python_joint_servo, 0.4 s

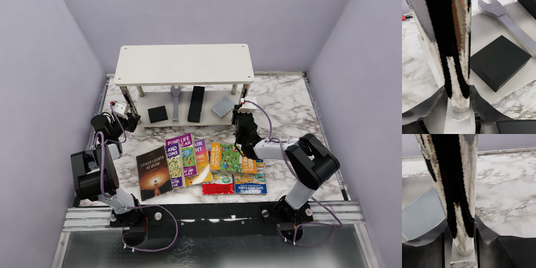R joints 34 98 41 52 40 3, 421 -140 147, 99 -9 -9, -9 -100 0, 25. L joints 18 92 34 48 44 7, 413 324 127, 88 -44 -15, -45 -89 0, 25. Camera -146 52 945, 49 -2 -87, -3 -100 0
right.servo_j([0.597, 1.711, 0.721, 0.907, 0.701, 0.054])
right.gripper.move(0.025)
left.servo_j([0.310, 1.609, 0.591, 0.834, 0.763, 0.122])
left.gripper.move(0.025)

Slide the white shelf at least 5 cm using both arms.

right.servo_j([0.594, 1.712, 0.715, 0.882, 0.682, 0.066])
right.gripper.move(0.017)
left.servo_j([0.309, 1.605, 0.587, 0.856, 0.767, 0.096])
left.gripper.move(0.017)
